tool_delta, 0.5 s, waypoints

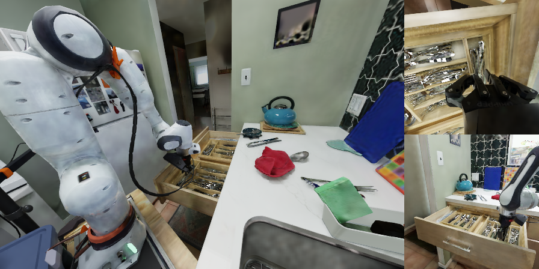R -157 509 582, -15 98 12, -80 -19 58, 27. Camera 396, -4 41 91, 100 10 0

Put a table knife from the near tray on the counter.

R499504549497501501501
